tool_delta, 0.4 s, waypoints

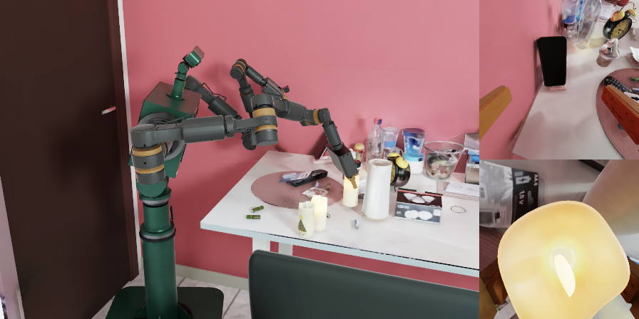R 401 709 1704, 41 91 7, 18 0 -98, 52. L 223 546 2206, 78 62 -2, -4 2 -100, 72. Base. Camera 812, 0 34 94, 100 0 0

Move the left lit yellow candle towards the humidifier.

R500499502500500500494 L500500500500500500500 B500500500
